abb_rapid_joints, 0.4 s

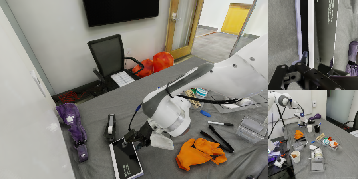R joints 20 51 19 -96 84 164 -36, 590 460 63, 19 68 -71, 21 68 71, 87. Camera 307 606 660, 66 -43 -61, -56 -82 -3
MoveAbsJ [19.8,50.8,18.7,-95.8,83.7,163.9,-35.9], vmax, fine, tool0;
g_MoveTo 87.5;

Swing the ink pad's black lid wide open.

MoveAbsJ [20.9,49.4,17.5,-97.0,83.0,164.0,-33.8], vmax, fine, tool0;
